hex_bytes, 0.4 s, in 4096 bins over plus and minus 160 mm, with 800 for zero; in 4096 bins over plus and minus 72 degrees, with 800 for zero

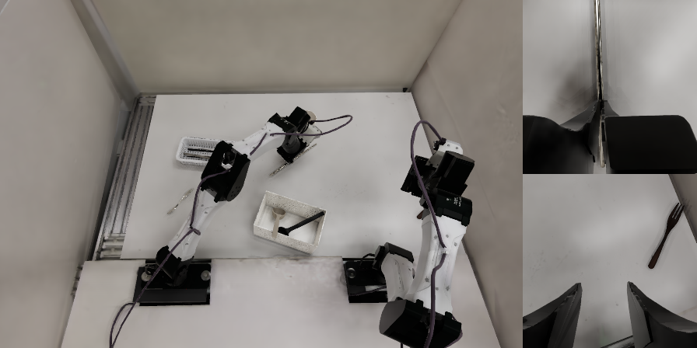R 432 739 385, 26 67 69, 93 0 -36, 44. L 105 933 581, 31 92 23, 61 -1 -79, 5. Camera 951, 0 87 49, 100 0 0

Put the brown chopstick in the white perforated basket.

8008008008008008008348EC7E768A81181E7FDFFF
